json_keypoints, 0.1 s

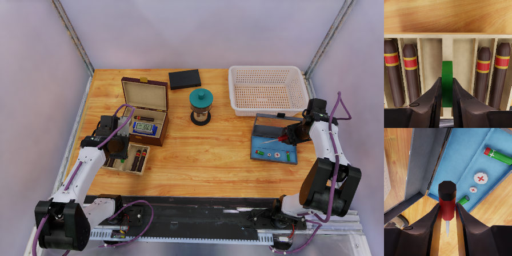R 299 -353 110, 34 -4 -94, -92 -24 -32, 18. L 223 294 96, 44 -5 -89, -14 -99 -1, 12. Camera -167 0 976, 50 3 -86, 2 -100 -2
{"right": {"points": [258.7, -348.4, 222.7, 316.3, -348.4, 115.8, 281.9, -357.3, 103.8]}, "left": {"points": [169.7, 300.1, 203.5, 220.9, 278.0, 96.0, 225.4, 309.6, 96.4]}}

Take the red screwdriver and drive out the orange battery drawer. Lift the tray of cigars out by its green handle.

{"right": {"points": [246.1, -335.4, 238.3, 313.8, -330.4, 138.8, 298.0, -338.5, 129.6]}, "left": {"points": [168.1, 304.5, 170.4, 224.0, 285.6, 65.4, 227.1, 305.4, 65.4]}}
